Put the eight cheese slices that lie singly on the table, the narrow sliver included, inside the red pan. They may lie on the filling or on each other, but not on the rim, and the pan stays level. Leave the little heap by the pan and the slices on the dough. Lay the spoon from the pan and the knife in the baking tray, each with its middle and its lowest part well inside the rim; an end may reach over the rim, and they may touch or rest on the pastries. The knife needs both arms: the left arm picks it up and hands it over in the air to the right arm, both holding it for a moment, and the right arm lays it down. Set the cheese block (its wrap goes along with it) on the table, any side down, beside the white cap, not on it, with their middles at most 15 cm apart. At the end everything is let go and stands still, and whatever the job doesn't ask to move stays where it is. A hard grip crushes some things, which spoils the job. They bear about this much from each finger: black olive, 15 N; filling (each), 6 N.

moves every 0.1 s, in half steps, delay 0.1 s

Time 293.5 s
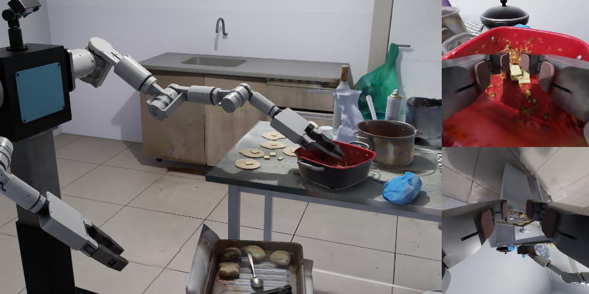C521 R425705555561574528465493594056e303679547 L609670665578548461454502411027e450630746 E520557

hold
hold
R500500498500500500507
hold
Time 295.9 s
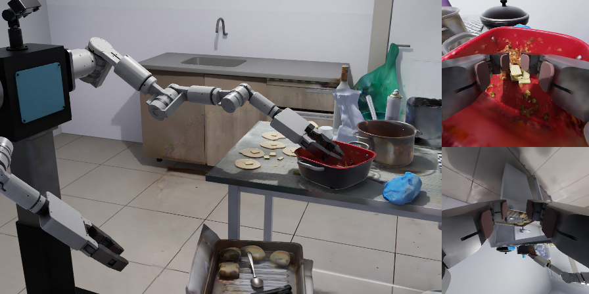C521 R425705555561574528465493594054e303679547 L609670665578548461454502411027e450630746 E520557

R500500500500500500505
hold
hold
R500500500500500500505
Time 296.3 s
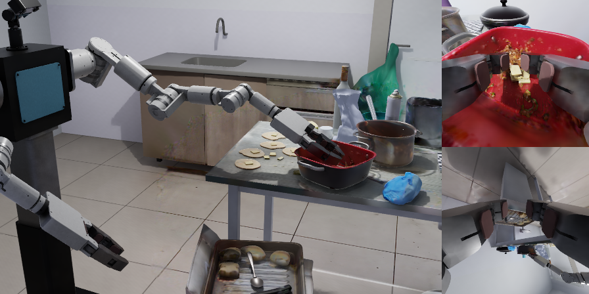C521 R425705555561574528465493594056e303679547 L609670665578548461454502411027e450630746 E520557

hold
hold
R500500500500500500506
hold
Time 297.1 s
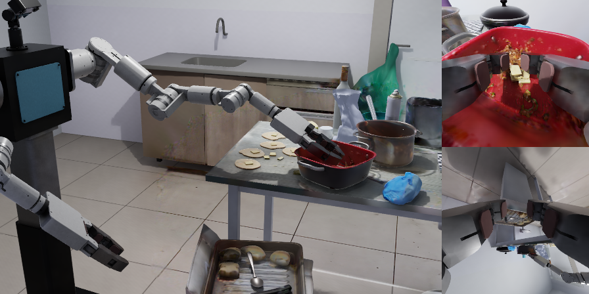C521 R425705555561574528465493594055e303679547 L609670665578548461454502411027e450630746 E520557

R500502500500500500505
hold
hold
R500500500500500500505
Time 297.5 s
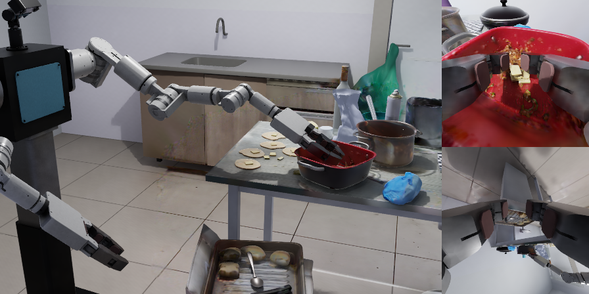C521 R425705555561574528465493594055e303679547 L609670665578548461454502411027e450630746 E520557

hold
hold
hold
hold
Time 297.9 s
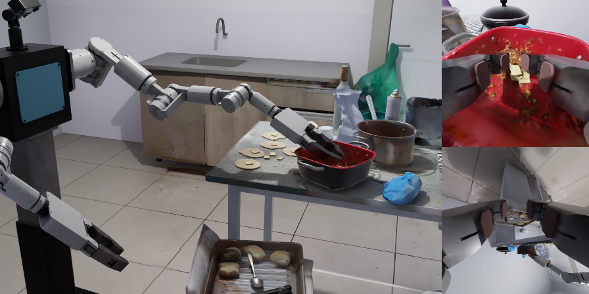C521 R425705555561574528465493594057e303679547 L609670665578548461454502411027e450630746 E520557

L500500500502500500517
L500500500502500500517
R500500500500500500505 L500500500500500500505
L500502502500498500507
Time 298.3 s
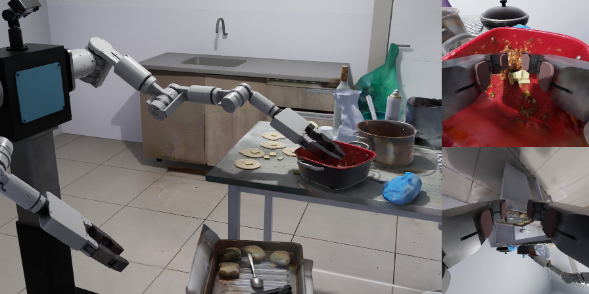C521 R425705555561574528465493594058e303679547 L609670665578548461454503411042e450629746 E520557

hold
R500502500500500500506
L500500500500500500508
hold
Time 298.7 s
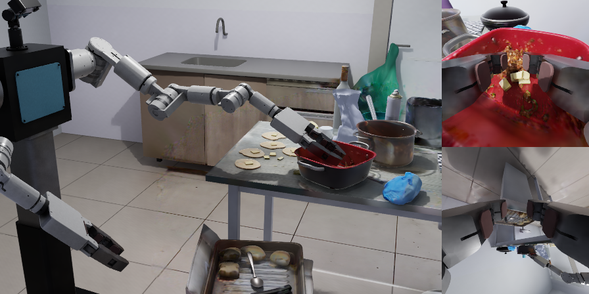C521 R425705555561574528465493594055e303679547 L609670665579548461454503411044e450629745 E520557

R500500500500500500506
L500500500500500500509
hold
R500500500500500500505
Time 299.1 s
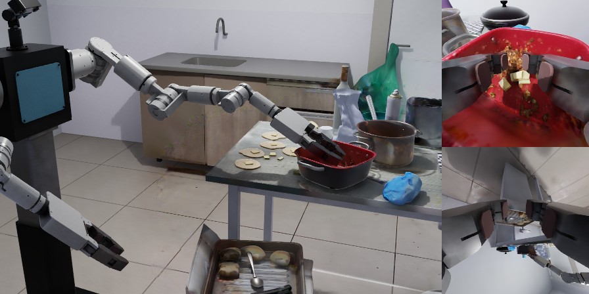C521 R425705555561574528465493594055e303679547 L609670665579548461454503411040e450629745 E520557

L500500500500500500508
hold
hold
L500500500500500500506
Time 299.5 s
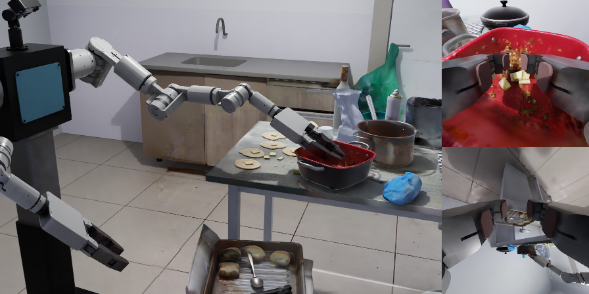C521 R425705555561574528465493594058e303679547 L609670665579548461454503411039e450629745 E520557

hold
hold
hold
L500500500500500500507
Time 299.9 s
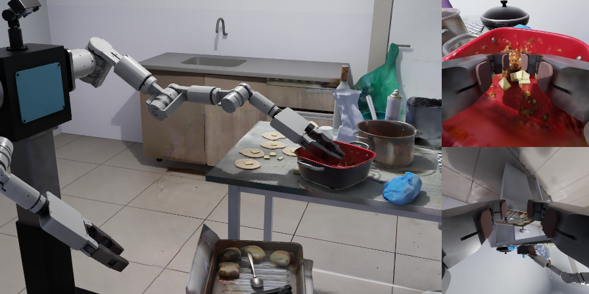C521 R425705555561574528465492594057e303679547 L609670665579548461454503411042e450629745 E520557

hold
R500500500500500500505
L500500500500500500510
hold
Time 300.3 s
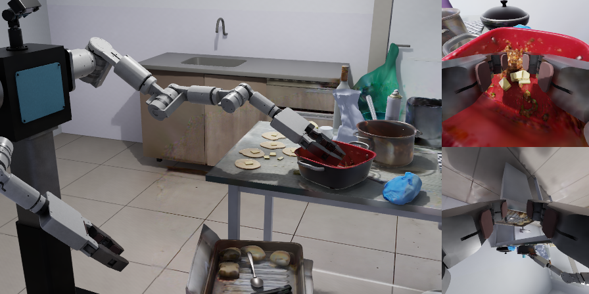C521 R425705555561574528465492594054e303679547 L609670665579548461454503411045e450629745 E520557

R500502500500500500507
L500502500500500500508
hold
R500500500500500500505
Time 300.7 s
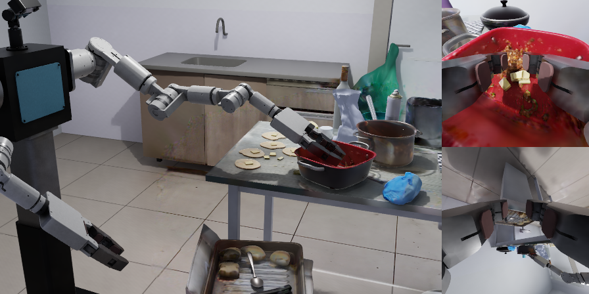C521 R425705555561574528465492594055e303679547 L609670665579548461454503411041e450629745 E520557

L500500500500500500505
L500500500500500500505
hold
hold
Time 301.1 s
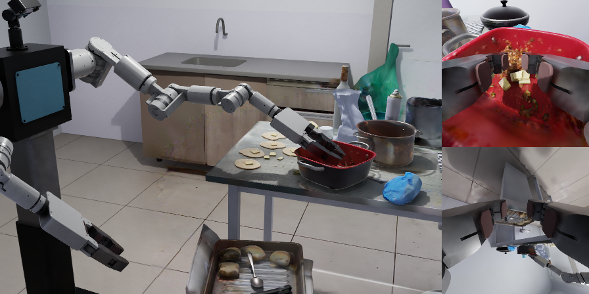C521 R425705555561574528465492594058e303679547 L609670665579548461454503411039e450629745 E520557

L500500500500500500508
hold
hold
L500500500500500500510
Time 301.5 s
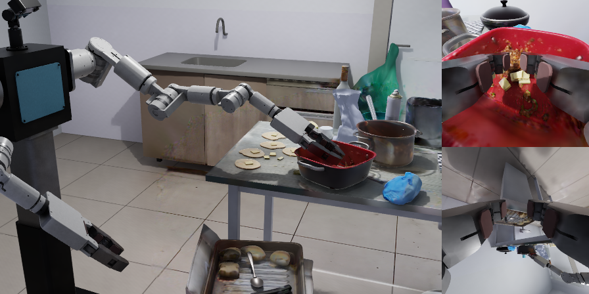C521 R425705555561574528465492594056e303679547 L609670665579548461454503411039e450629745 E520557

hold
hold
L500500500500500500508
hold
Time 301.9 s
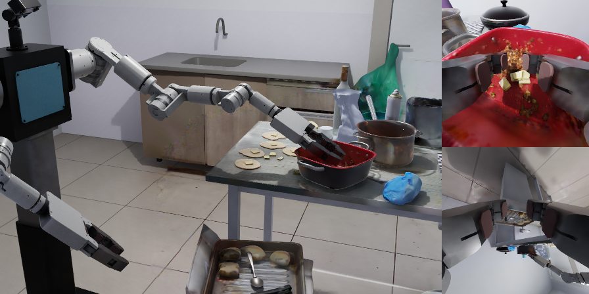C521 R425705555561574528465492594054e303679547 L609670665579548461454503411045e450629745 E520557

R500500500500500500505
L500500500500500500506
L491492509500502500500
R500500500500500500506 L479486515
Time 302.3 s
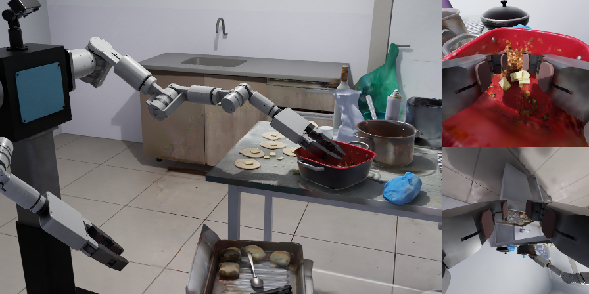C521 R425705555561574528465492594055e303679547 L608669665578548461454503411041e449630747 E520557

L458472535500506498505
L439460546498512498505
R500500500500500500505 L428450561498512498500
L420442566500512496500
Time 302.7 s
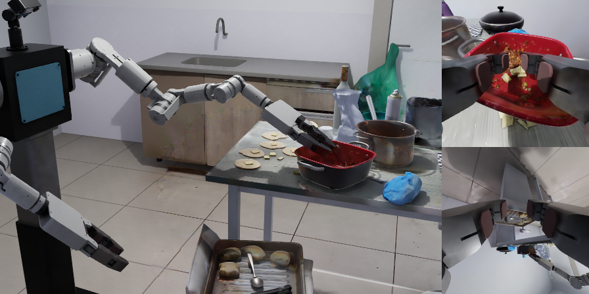C521 R425705555561574528466493594058e303679547 L598662671576547455448502414039e447638759 E520557

L415448572500514496508
R500500500500500500505 L413456578498514496500
L422498585496510494509
L428538589495508492516
